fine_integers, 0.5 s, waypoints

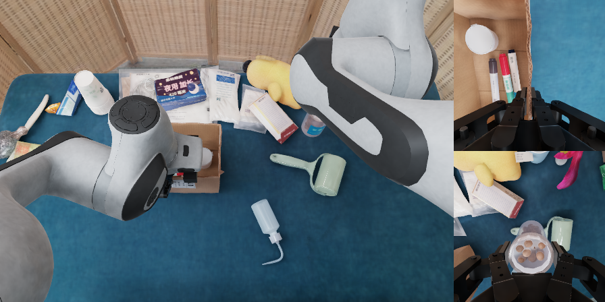R 497 -213 265, 0 -1 -100, -33 -94 1, 53. L 353 132 160, 0 3 -100, -100 -3 0, 4. Camera 151 -7 872, 36 0 -93, 3 -100 1
49699,-21250,26539,30889,-5282,36,5263,35322,13228,15965,-22372,21762,241,430

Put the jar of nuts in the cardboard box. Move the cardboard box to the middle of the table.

48640,-19333,28228,31370,-1766,-16,1280,36959,6485,15202,-23523,20839,-5,0
